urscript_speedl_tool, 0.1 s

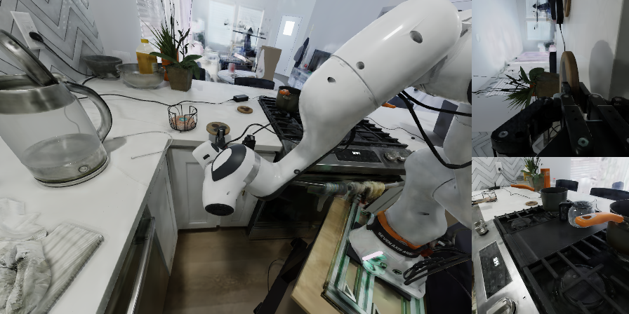R -17 330 549, -8 0 100, -2 100 0, 10. Camera 382, 9 62 78, 99 -15 0

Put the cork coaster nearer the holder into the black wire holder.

speedl(in_tool([-0.157, -0.135, 0.057, -0.50, 0.21, 0.03]), a=5)
rq_move(255)
